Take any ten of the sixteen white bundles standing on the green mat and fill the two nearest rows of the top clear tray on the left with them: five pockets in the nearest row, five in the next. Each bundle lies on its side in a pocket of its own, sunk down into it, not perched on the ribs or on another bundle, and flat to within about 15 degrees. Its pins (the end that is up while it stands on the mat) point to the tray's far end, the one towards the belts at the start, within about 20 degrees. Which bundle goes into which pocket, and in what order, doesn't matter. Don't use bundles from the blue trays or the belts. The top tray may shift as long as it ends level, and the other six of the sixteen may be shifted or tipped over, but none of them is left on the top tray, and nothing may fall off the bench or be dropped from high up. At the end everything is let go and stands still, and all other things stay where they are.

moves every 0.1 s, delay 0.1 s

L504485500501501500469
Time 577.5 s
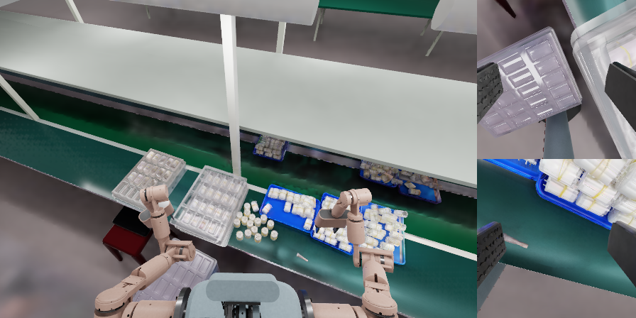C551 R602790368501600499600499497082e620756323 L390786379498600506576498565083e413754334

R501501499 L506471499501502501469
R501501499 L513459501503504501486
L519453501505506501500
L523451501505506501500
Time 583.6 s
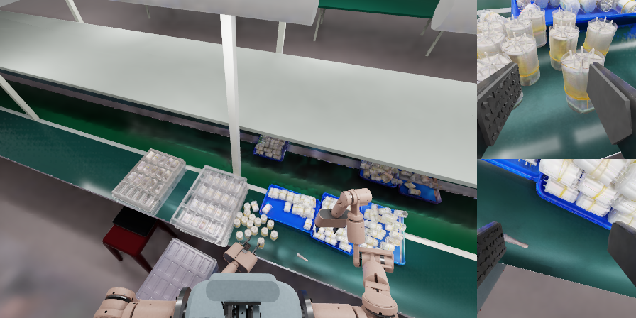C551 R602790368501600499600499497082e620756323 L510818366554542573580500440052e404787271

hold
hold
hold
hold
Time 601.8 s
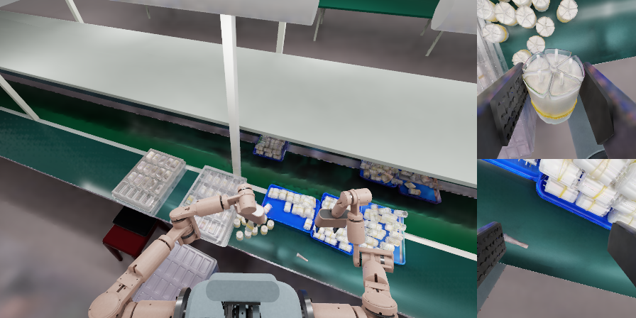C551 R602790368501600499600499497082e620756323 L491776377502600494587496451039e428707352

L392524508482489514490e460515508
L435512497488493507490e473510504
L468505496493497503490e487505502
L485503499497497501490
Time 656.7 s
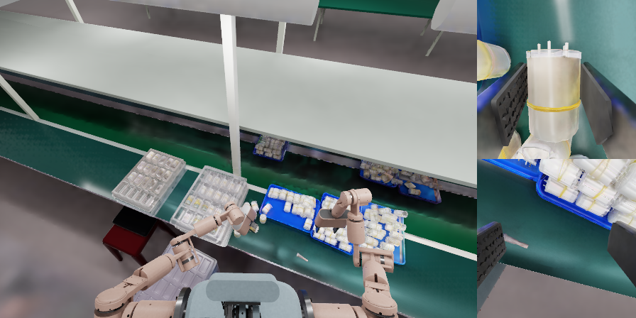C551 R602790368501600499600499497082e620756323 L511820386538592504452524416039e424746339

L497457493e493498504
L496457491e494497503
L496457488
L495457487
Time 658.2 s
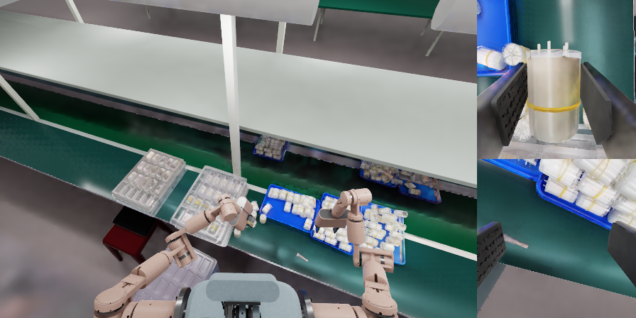C551 R602790368501600499600499497082e620756323 L506794383539592508462524411038e420745341

L479486522498475497490e501511492
L474485525498471496490e501512491
L468486526498468495490e501513490
L462487526497466495490e502513489
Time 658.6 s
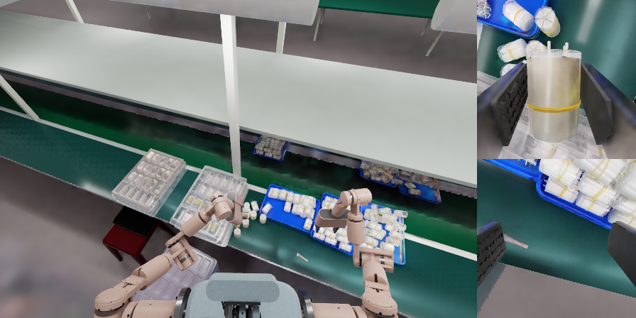C551 R602790368501600499600499497082e620756323 L495788395536590523507522403038e419750337

L456489524496463494490e502513488
L453491520496462493490e502513488
L450494516495463493490e502513488
L449497511495464494490e502511488
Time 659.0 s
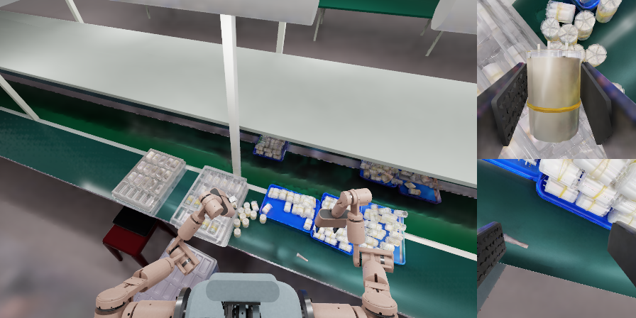C551 R602790368501600499600499497082e620756323 L475784404529589535560512421038e420755333

L451499507496467494490e502511489
L455501503497471494490e501510490
L462502500497475495490e501508492
L472502499497482497490e502504495
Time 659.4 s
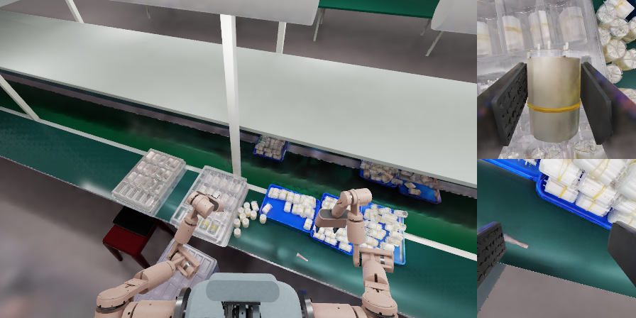C551 R602790368501600499600499497082e620756323 L457784407519589541589502454038e420759329

L484501499498490498490e502502497
L494500499499496499490e501501499
hold
hold
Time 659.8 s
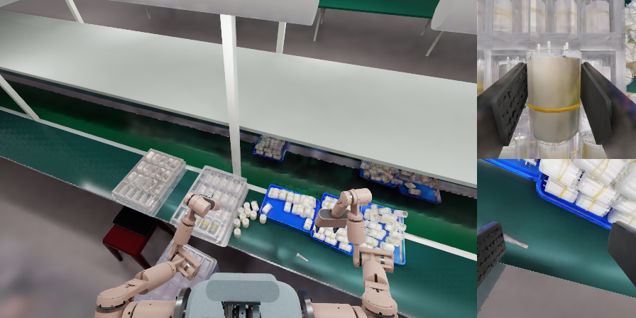C551 R602790368501600499600499497082e620756323 L453784406517590541592500462038e420760327

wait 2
L500506500
L499512500
L499515500e479507499
L499512500e475505503
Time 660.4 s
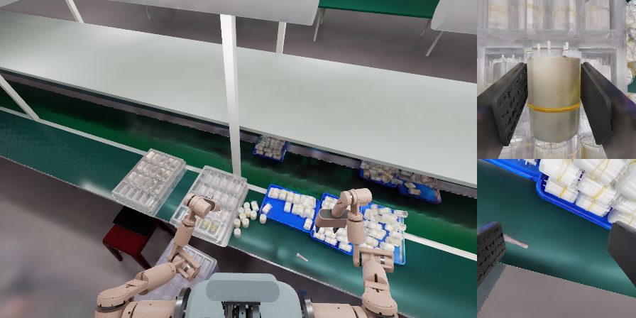C551 R602790368501600499600499497082e620756323 L453787406517590541593499463038e419761327

L497513500
L498514500
L499515500e481505499
L499511500e478502502
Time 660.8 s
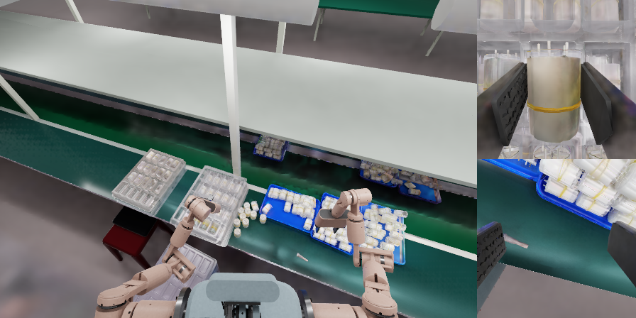C551 R602790368501600499600499497082e620756323 L453793406517590541593499463038e412763327

L497506500500501501514
L499502500500500501514
L500500500500500500507
hold
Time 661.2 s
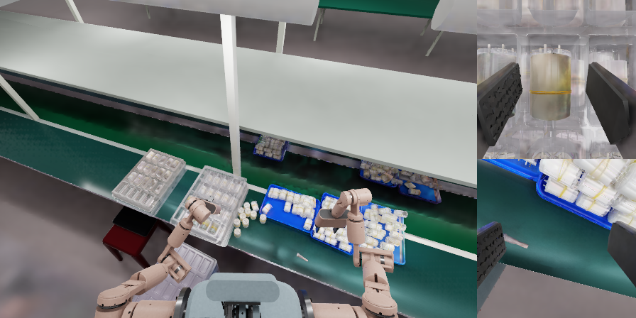C551 R602790368501600499600499497082e620756323 L452794406517590540592500462051e408763327

hold
hold
L508486501502501499500
L516472502503503498500
L529463504507506496500
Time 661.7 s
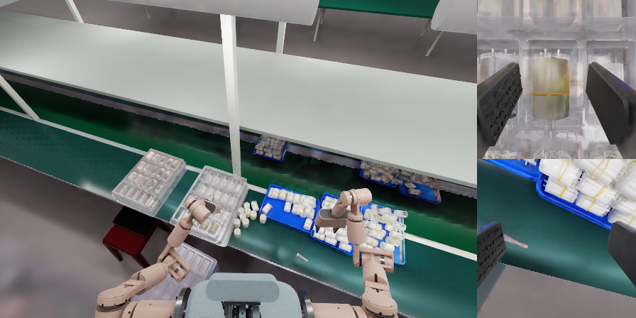C551 R602790368501600499600499497082e620756323 L454791407518589542592500461051e409763328

L539460506510508494500e496490512
L543464505512510492500e489494509
L540467506513512493500
L540471505513511493500
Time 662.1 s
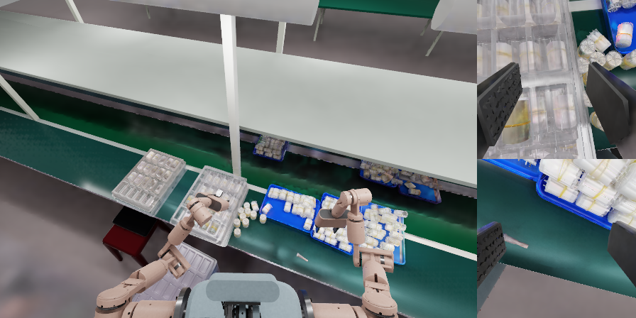C551 R602790368501600499600499497082e620756323 L472774409534578552585498448051e409759332

L541472504513511492500
L523484502508507495500e490500502
L506496500502502498500e489498504
hold
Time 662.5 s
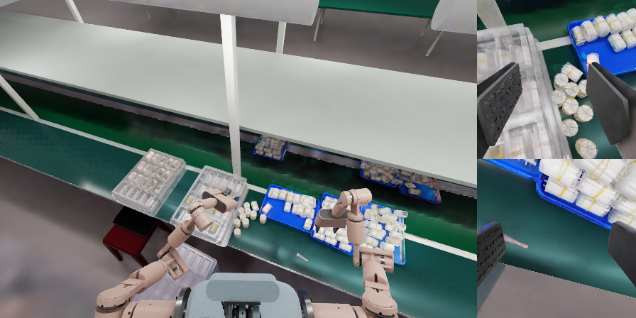C551 R602790368501600499600499497082e620756323 L483767409545569556579498439051e408760331

hold
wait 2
L502503501e501501499
L507512504501498499500e502504496
L515524507501497499500e502509491
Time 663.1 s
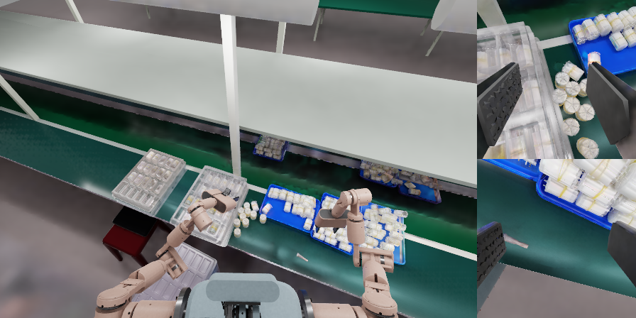C551 R602790368501600499600499497082e620756323 L484768410545568558580497440051e407761331

L522536508502498499500e504512487
L528544506503498498500e504516483
L533552500504500498500e504518480
L537556492505502499500e505518478
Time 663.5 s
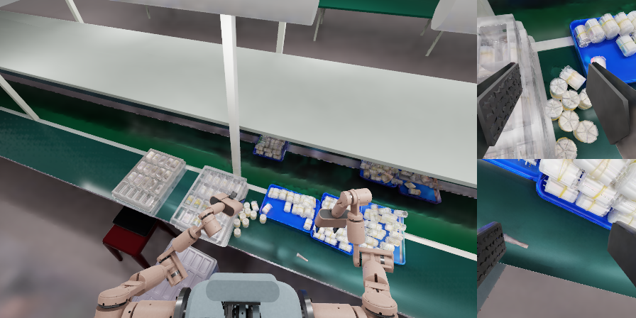C551 R602790368501600499600499497082e620756323 L494785413545564562582498443051e408766325

L540556484505504499500e505517477
L541554476504507499500e505516477
L539550470503509499500e505514479
L535542469503508499500e504512481
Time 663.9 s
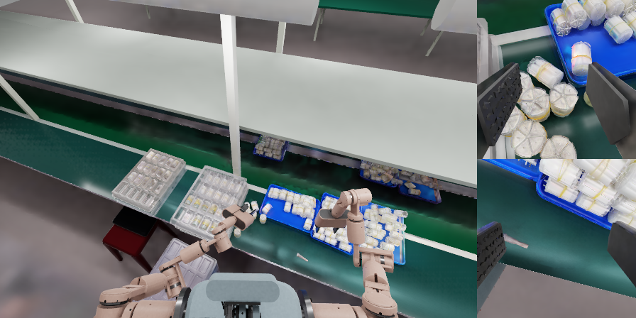C551 R602790368501600499600499497082e620756323 L508804406550560562578500437051e409771317

L528532472502507499500e503509485
L517520481501505499500e501505491
L507508492e500502496
L501502498
